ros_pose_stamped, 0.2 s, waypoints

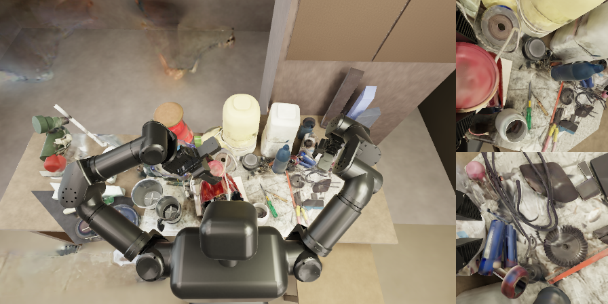R 490 -450 135, 17 -2 -98, 45 89 6, 21. L 330 48 328, 21 -48 -85, -92 -39 -1, 77. Camera -88 2 1229, 49 0 -87, -1 -100 0
right_pose: {position: {x: 0.4902, y: -0.4501, z: 0.1351}, orientation: {x: 0.232, y: 0.969, z: 0.010, w: 0.087}}
right_gripper: {position: 0.0209}
left_pose: {position: {x: 0.3295, y: 0.0483, z: 0.3278}, orientation: {x: 0.802, y: -0.532, z: 0.229, w: 0.147}}
left_gripper: {position: 0.0771}

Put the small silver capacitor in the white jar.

right_pose: {position: {x: 0.4946, y: -0.4409, z: 0.1343}, orientation: {x: 0.192, y: 0.978, z: 0.013, w: 0.087}}
right_gripper: {position: 0.0204}
left_pose: {position: {x: 0.3295, y: 0.0485, z: 0.3278}, orientation: {x: 0.802, y: -0.532, z: 0.228, w: 0.148}}
left_gripper: {position: 0.0596}
